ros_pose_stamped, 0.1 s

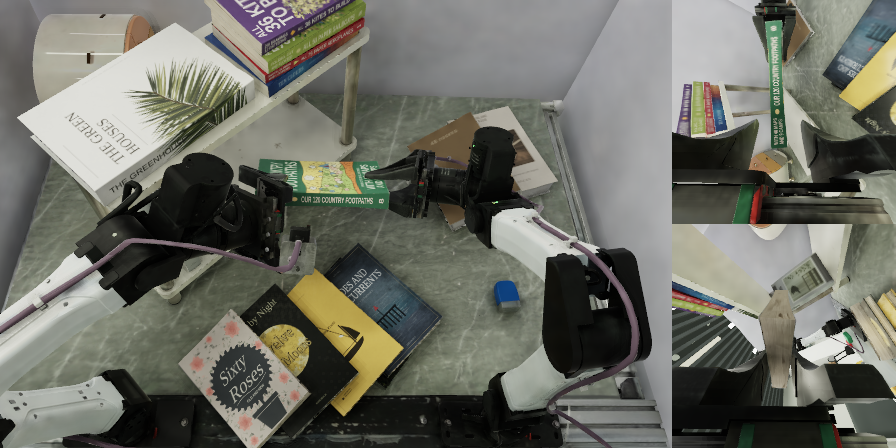R 317 -83 252, 20 97 -11, -56 2 -83, 28. L 248 57 303, 51 -73 -46, -61 7 -79, 64. Camera -180 6 957, 52 -4 -86, -1 -100 4
right_pose: {position: {x: 0.3168, y: -0.0831, z: 0.2520}, orientation: {x: -0.687, y: 0.286, z: 0.130, w: 0.655}}
right_gripper: {position: 0.0282}
left_pose: {position: {x: 0.2480, y: 0.0573, z: 0.3026}, orientation: {x: -0.444, y: 0.730, z: -0.518, w: 0.034}}
left_gripper: {position: 0.0641}

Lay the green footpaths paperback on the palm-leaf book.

right_pose: {position: {x: 0.3417, y: -0.0787, z: 0.2562}, orientation: {x: -0.680, y: 0.307, z: 0.090, w: 0.660}}
right_gripper: {position: 0.0173}
left_pose: {position: {x: 0.2607, y: 0.0454, z: 0.3194}, orientation: {x: -0.431, y: 0.717, z: -0.543, w: 0.069}}
left_gripper: {position: 0.0638}
